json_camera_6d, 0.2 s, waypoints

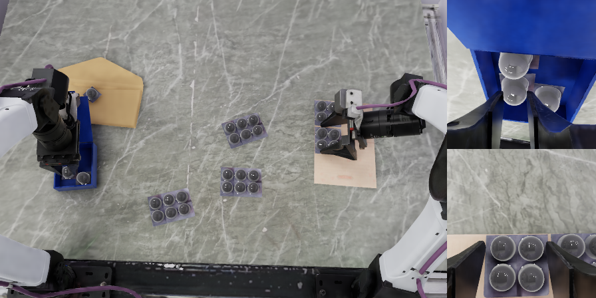R 231 -28 863, -87 9 48, 9 -94 33, 61. L -343 40 829, -15 32 94, 98 -3 17, 22. Camera 833, 1 -33 -94
{"right": {"position": [0.231, -0.028, 0.863], "rotation": [-0.483, -0.327, -0.813, 0.088, -0.941, 0.326], "gripper": 0.061}, "left": {"position": [-0.343, 0.040, 0.829], "rotation": [-0.085, -0.948, 0.308, 0.985, -0.033, 0.170], "gripper": 0.022}}

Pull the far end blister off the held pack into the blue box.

{"right": {"position": [0.231, -0.024, 0.869], "rotation": [-0.489, -0.334, -0.806, 0.082, -0.937, 0.338], "gripper": 0.058}, "left": {"position": [-0.343, 0.031, 0.832], "rotation": [-0.087, -0.958, 0.273, 0.985, -0.041, 0.168], "gripper": 0.015}}
